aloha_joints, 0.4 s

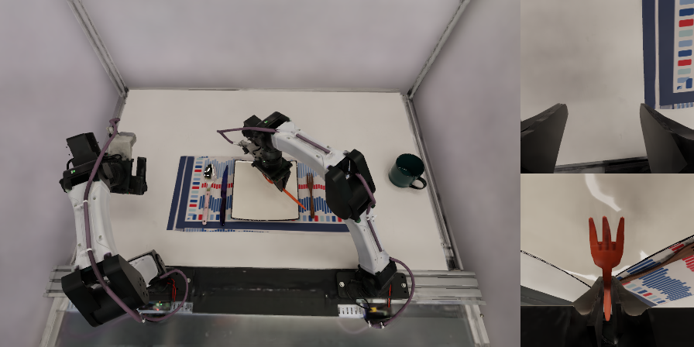R joints 43 127 112 -79 -1 -1, 277 -43 80, -4 -3 -100, 70 -71 -1, 6. L joints 24 63 56 -48 15 26, 236 381 154, 54 -7 -84, -12 -99 1, 70. Camera -168 5 942, 49 1 -87, 2 -100 0
[0.417, 1.101, 0.972, -0.841, 0.258, 0.457, 0.82, 0.754, 2.212, 1.959, -1.383, -0.016, -0.025, 0.07]

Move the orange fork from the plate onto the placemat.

[0.417, 1.101, 0.972, -0.841, 0.258, 0.457, 0.82, 0.605, 2.011, 1.759, -1.359, -0.013, 0.162, 0.00]
